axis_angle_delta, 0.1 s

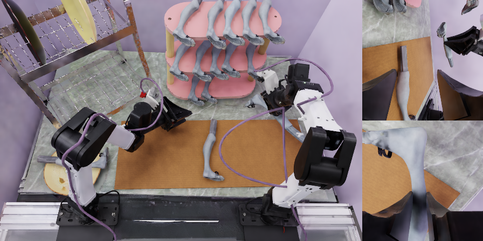R 366 -350 122, 48 16 -86, 59 -79 18, 21. L 340 -17 107, 60 -77 -20, -10 -32 94, 64. Camera -184 19 944, 52 -2 -86, 0 -100 3

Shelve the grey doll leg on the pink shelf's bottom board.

right position: -0.4 4.5 2.2; rotation: 0.08 -0.40 0.91 12.5; gripper: 0.0
left position: -1.9 0.1 1.0; rotation: -0.14 -0.13 -0.98 10.7; gripper: 6.5
